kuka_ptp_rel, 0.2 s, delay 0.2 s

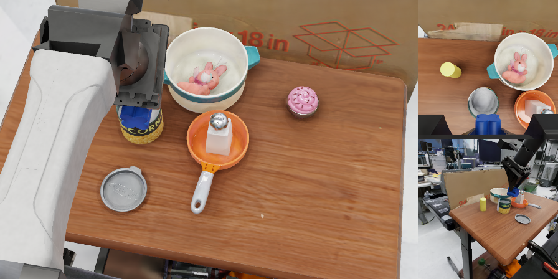R joints 6 132 129 -58 -1 -2, 520 58 125, 48 7 -88, 15 -99 1, 33. Camera 158 -144 798, 44 12 -89, 27 -96 0

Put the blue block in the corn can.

PTP_REL {A1 0.14, A2 0.46, A3 -0.59, A4 1.02, A5 0.12, A6 0.16}
GRIP(26.6)
